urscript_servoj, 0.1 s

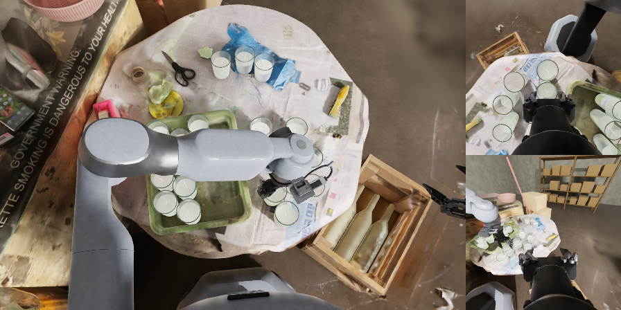R joints -130 49 110 122 50 -36 -54, 306 -459 321, 77 28 -58, 37 -93 4, 90. L joints 152 89 -98 -87 -6 18 66, 367 -125 78, 0 1 -100, -38 93 1, 69. Camera 130 19 1038, 35 -3 -94, -10 -100 0
servoj([-2.2750, 0.8541, 1.9251, 2.1235, 0.8785, -0.6252, -0.9415]) # right
rq_move(0) # right
servoj([2.6462, 1.5499, -1.7165, -1.5187, -0.1112, 0.3101, 1.1518]) # left
rq_move(60) # left

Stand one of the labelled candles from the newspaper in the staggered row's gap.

servoj([2.6198, 1.5448, -1.7374, -1.5340, -0.1259, 0.3133, 1.1741]) # left
rq_move(107) # left
